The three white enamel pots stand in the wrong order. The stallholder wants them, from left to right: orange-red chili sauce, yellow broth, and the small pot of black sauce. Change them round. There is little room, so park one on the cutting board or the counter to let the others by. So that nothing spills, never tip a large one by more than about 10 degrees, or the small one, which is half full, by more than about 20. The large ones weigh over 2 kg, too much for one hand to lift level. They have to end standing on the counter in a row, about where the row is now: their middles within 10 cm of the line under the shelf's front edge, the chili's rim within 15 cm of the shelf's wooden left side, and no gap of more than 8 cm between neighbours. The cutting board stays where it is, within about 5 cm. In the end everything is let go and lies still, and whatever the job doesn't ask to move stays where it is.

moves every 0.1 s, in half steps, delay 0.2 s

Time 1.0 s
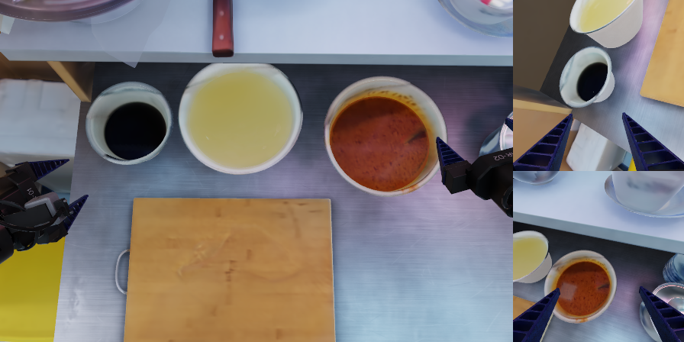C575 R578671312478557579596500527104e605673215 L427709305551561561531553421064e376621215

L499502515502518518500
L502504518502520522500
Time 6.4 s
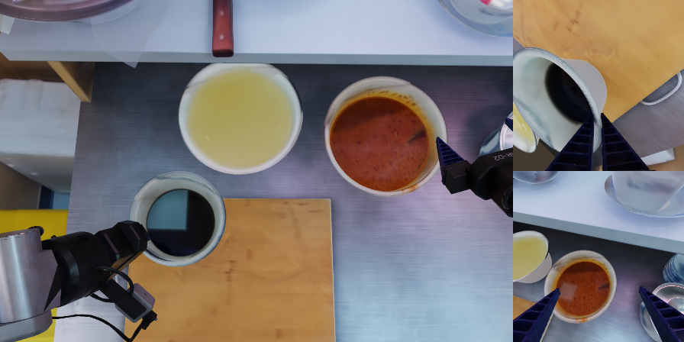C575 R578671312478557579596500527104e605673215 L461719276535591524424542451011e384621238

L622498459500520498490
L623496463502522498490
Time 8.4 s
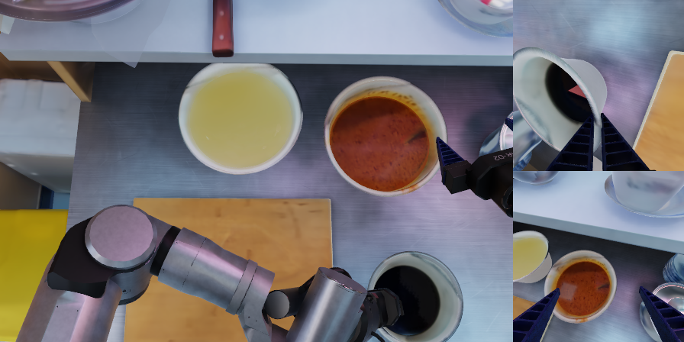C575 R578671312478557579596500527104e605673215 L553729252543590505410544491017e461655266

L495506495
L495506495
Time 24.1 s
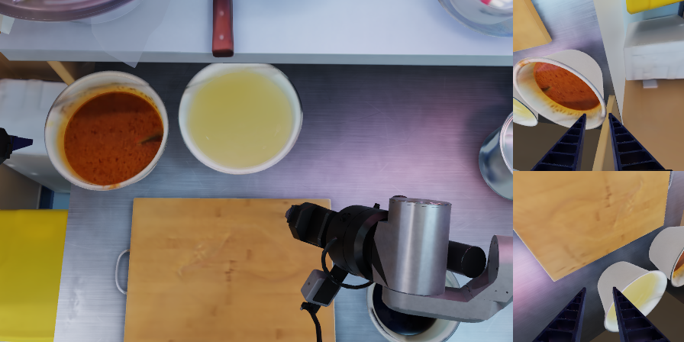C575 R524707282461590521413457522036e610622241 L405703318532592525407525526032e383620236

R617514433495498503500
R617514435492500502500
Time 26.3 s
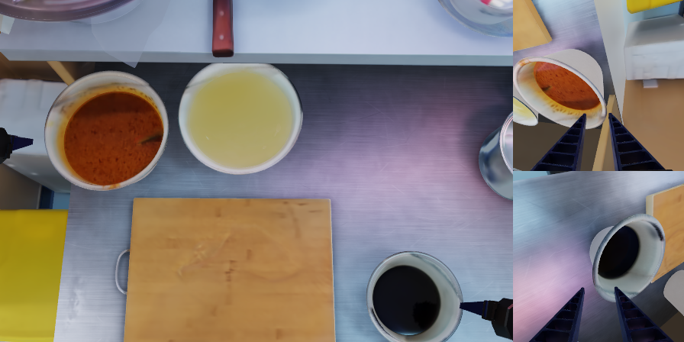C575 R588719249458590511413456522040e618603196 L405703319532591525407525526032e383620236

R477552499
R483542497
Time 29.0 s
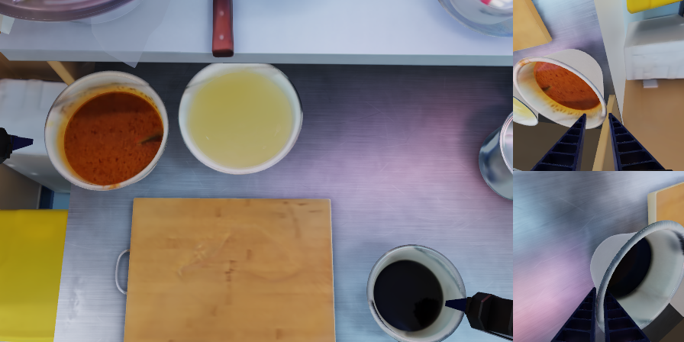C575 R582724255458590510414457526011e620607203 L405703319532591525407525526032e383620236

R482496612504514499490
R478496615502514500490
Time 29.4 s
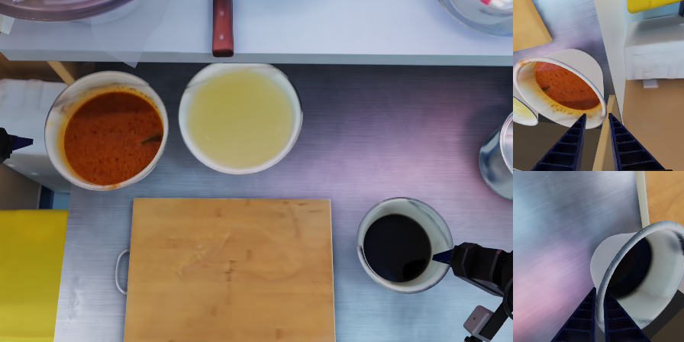C575 R578724276459590515417457535011e620614214 L405703319532591525407525526032e383620236

R469502608502512500490
R465502607502514500490
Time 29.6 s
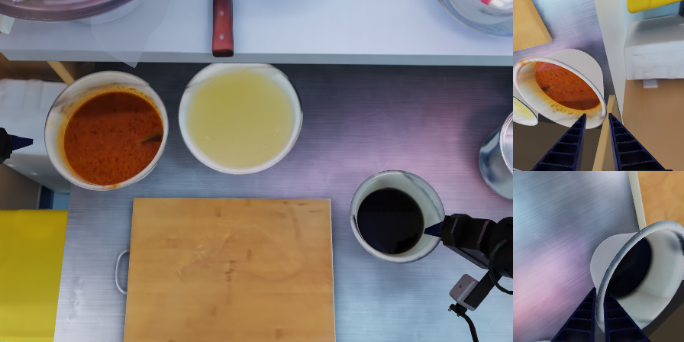C575 R575724287460590517419457539011e619618222 L405703319532591525407525526032e383620236

R465504607502514500490e473542567
R464504605502512500490e467544566
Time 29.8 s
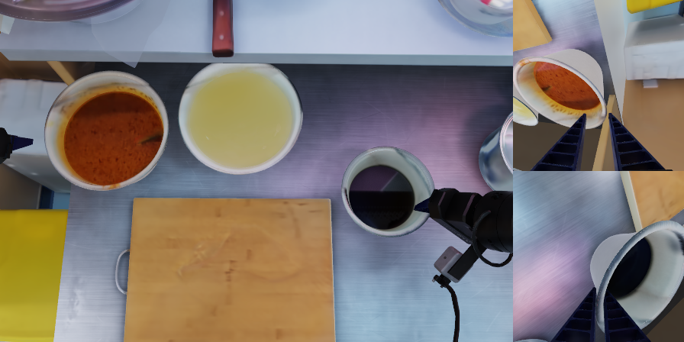C575 R572725298461590519421457544011e617622229 L405703319532591525407525526032e383620236

R470508592502512500490
R474508581504510499490
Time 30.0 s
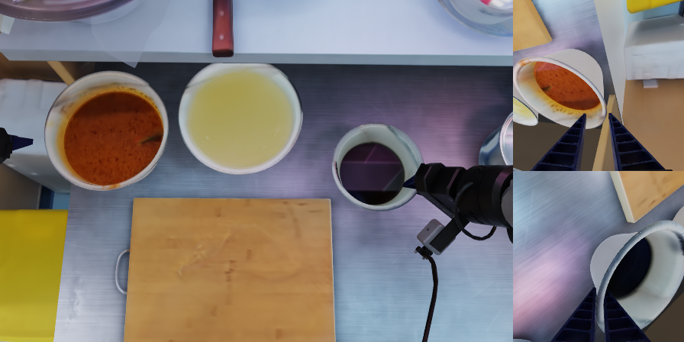C575 R568726308462590520423457547011e613626236 L405703319532591525407525526032e383620236

R483512559504508499490
R490516539
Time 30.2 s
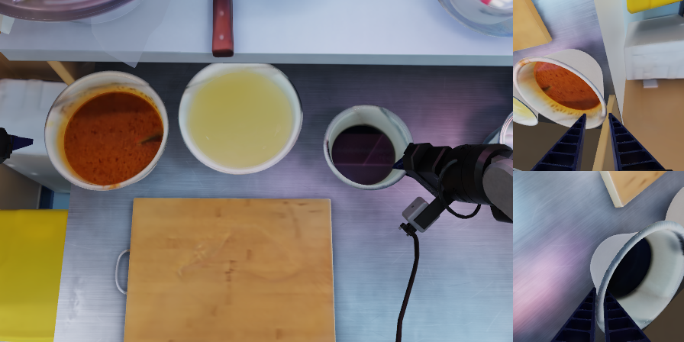C575 R565727316463590522425457550011e610629241 L405703319532591525407525526032e383620236

R498516521
R500516508
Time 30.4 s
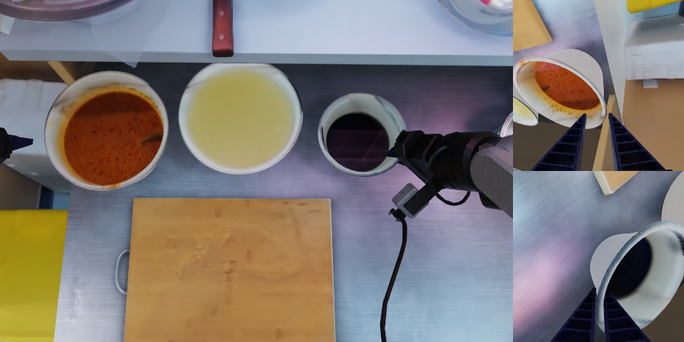C575 R563728320463590523425457551011e608631244 L405703319532591525407525526032e383620236

R501510504500502500526
R501504504500502500526
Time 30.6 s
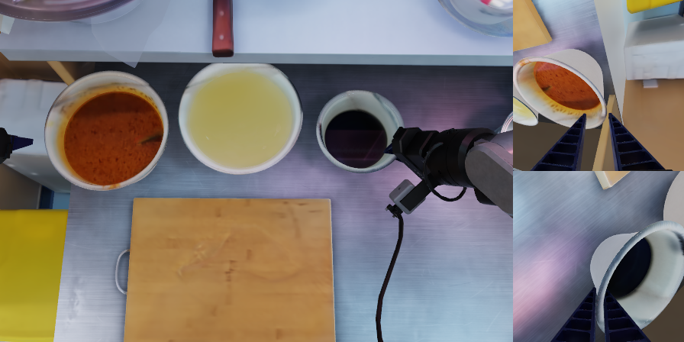C575 R563730320463590524426457551011e607632245 L405703319532591525407525526032e383620236

R500502502500500500520
R502504498
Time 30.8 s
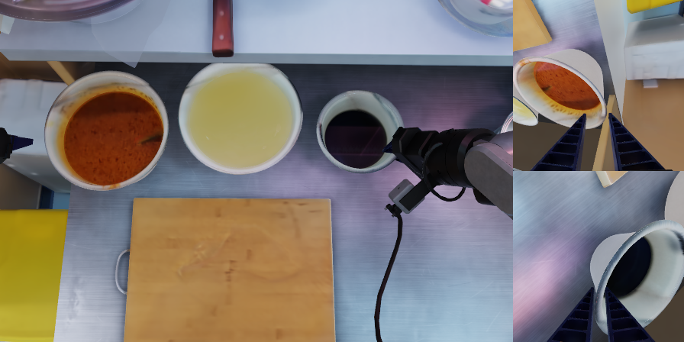C575 R563730321463590524426456551032e607632245 L405703319532591525407525526032e383620236

R502506498
R502506498
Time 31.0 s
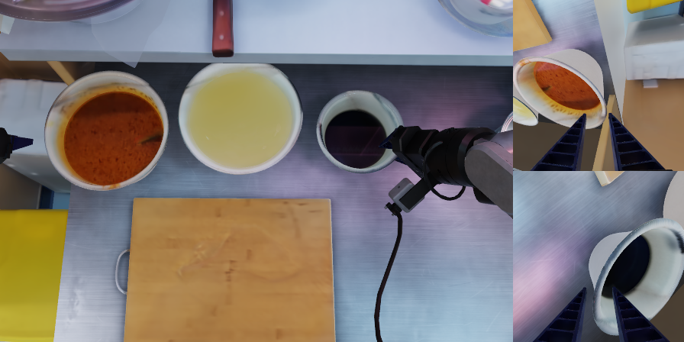C575 R563729321463590524426456551036e607632246 L405703319532591525407525526032e383620236

R502504498
R502504498
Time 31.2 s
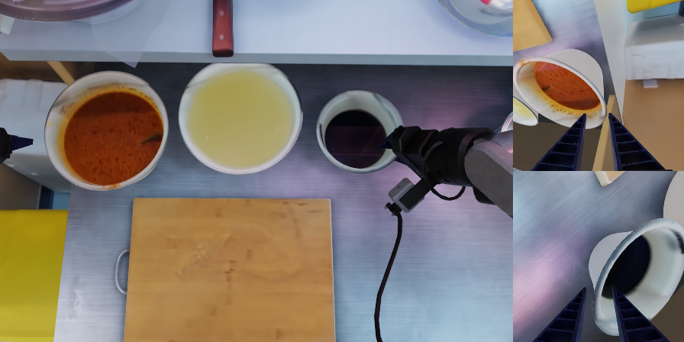C575 R563730321463590524426456551036e606632246 L405703319532591525407525526032e383620236

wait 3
R507486494
R513470491
R518452488
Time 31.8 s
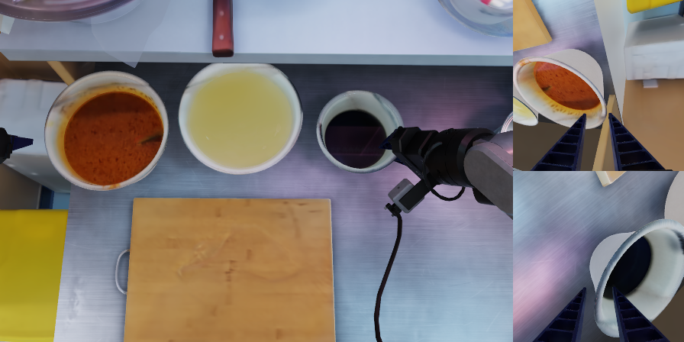C575 R564730320463590524426456551036e607632245 L405703319532591525407525526032e383620236

R516442487
R514440477
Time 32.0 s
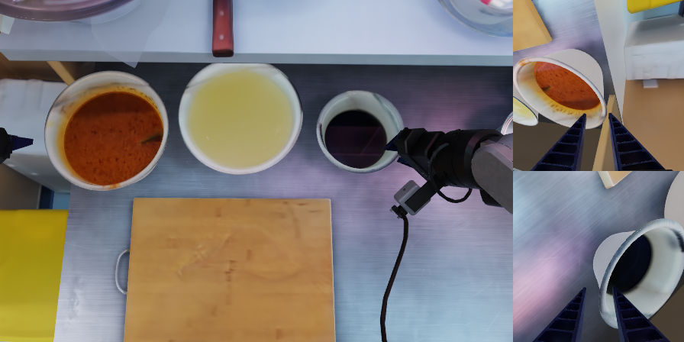C575 R566726319464590523426457551036e609629243 L405703319532591525407525526032e383620236

R510442467
R503454463
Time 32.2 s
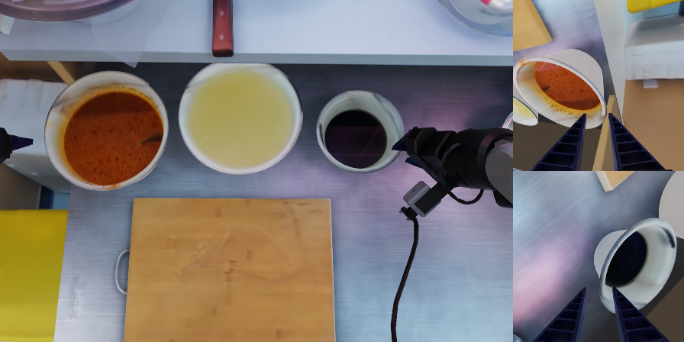C575 R568720316464590524426457551036e611625239 L405703319532591525407525526032e383620236

R498464462
R495480476
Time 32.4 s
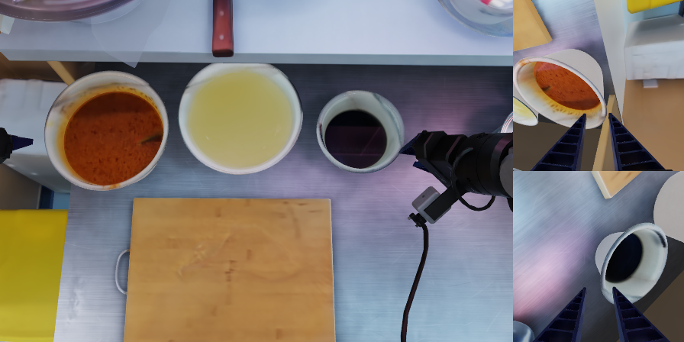C575 R569715312464590524426457551036e613622235 L405703319532591525407525526032e383620236

R497492495
R498496500
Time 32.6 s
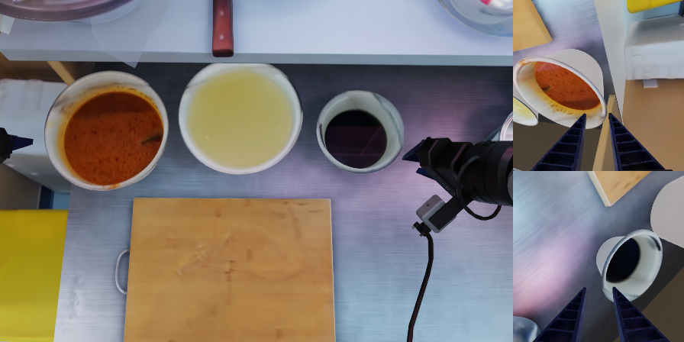C575 R568713309463590524426456551036e615620233 L405703319532591525407525526032e383620236

hold
hold
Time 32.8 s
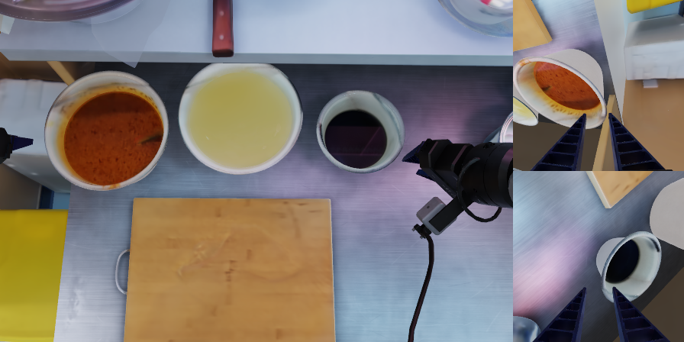C575 R568713309463590524426456551036e615620233 L405703319532591525407525526032e383620236

hold
hold
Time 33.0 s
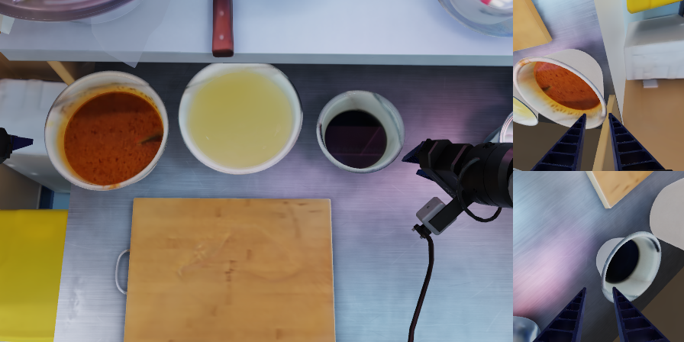C575 R568713309463590524426456551036e615620233 L405703319532591525407525526032e383620236

hold
hold
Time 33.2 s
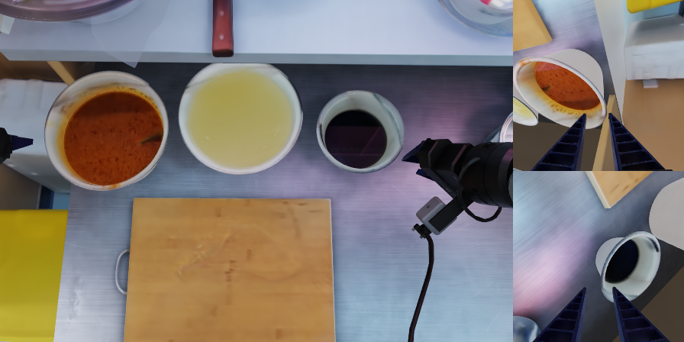C575 R568712309463590524426456551036e615619233 L405703319532591525407525526032e383620236

hold
hold
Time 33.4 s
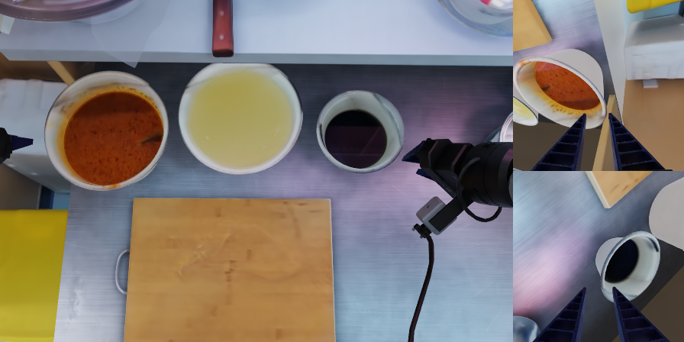C575 R568712310463590524426456551036e615619233 L405703319532591525407525526032e383620236

hold
hold
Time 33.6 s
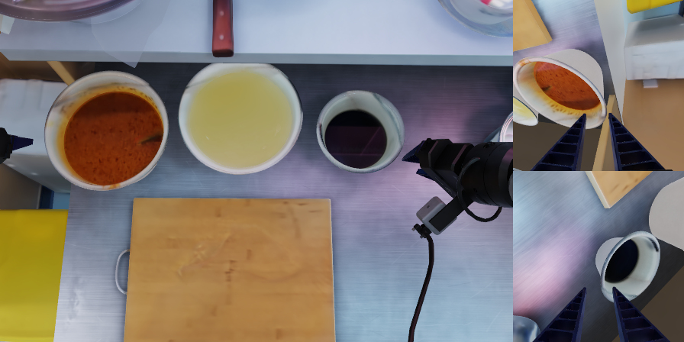C575 R568712310463590524426456551036e615619233 L405703319532591525407525526032e383620236

hold
hold
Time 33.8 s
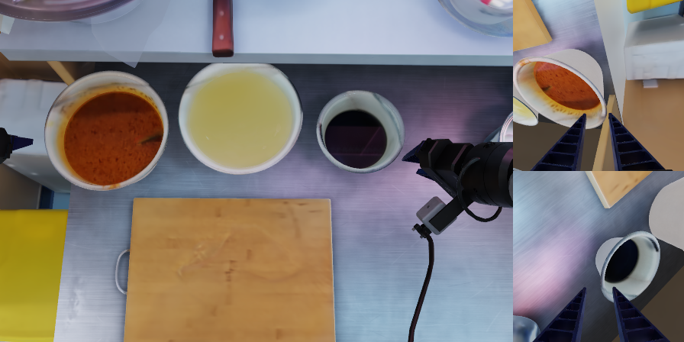C575 R568712310463590524426456551036e615619233 L405703319532591525407525526032e383620236

done
